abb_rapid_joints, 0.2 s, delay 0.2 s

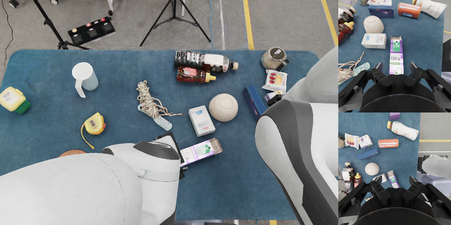R joints 0 -40 0 -154 0 112 46, 323 -249 297, -4 0 -100, -100 1 4, 85. L joints -42 1 -3 -155 -129 165 102, 300 -33 83, 23 -52 -82, -91 -41 0, 85. Camera 160 0 844, 36 1 -93, 5 -100 1
T_ROB_R: MoveAbsJ [0.2,-39.8,0.2,-153.9,-0.3,111.9,45.6], vmax, fine, tool0;
T_ROB_R: g_MoveTo 84.9;
T_ROB_L: MoveAbsJ [-42.2,1.0,-3.2,-155.4,-128.6,165.2,101.5], vmax, fine, tool0;
T_ROB_L: g_MoveTo 84.9;

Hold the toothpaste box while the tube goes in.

T_ROB_L: MoveAbsJ [-42.5,7.5,-3.0,-151.1,-134.8,163.2,109.1], vmax, fine, tool0;
